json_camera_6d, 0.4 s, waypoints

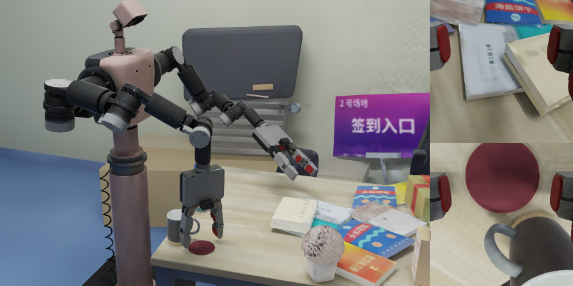R -45 329 1717, -2 92 39, -88 16 -44, 106. L 352 121 1980, 55 68 -49, -74 13 -66, 106. Camera 931, 0 -94 -34
{"right": {"position": [-0.045, 0.329, 1.717], "rotation": [0.469, 0.352, -0.810, -0.883, 0.162, -0.441], "gripper": 0.106}, "left": {"position": [0.352, 0.121, 1.980], "rotation": [0.381, -0.725, -0.574, -0.742, 0.131, -0.658], "gripper": 0.106}}

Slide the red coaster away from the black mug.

{"right": {"position": [-0.045, 0.333, 1.719], "rotation": [0.476, 0.349, -0.807, -0.879, 0.162, -0.448], "gripper": 0.106}, "left": {"position": [0.352, 0.121, 1.980], "rotation": [0.381, -0.718, -0.583, -0.742, 0.139, -0.656], "gripper": 0.106}}
